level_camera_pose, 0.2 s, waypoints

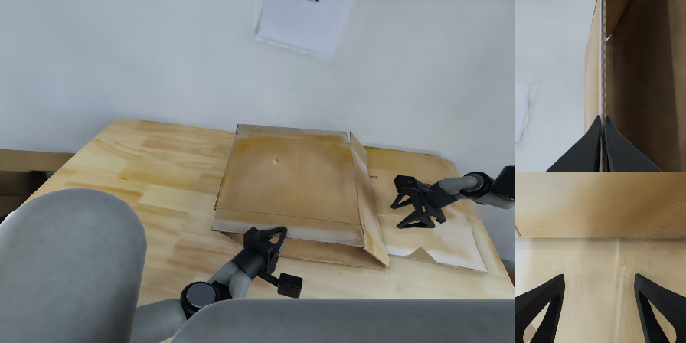R 386 569 383, -49 87 5, 12 0 99, 60. L 63 504 294, 67 12 73, -2 99 -14, 2. Base. Camera 611, 1 72 69, 100 -1 0
R597642346451587505512500599060 L516626324567512573498599486002 B500500500

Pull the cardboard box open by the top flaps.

L517625323567512573498599486000
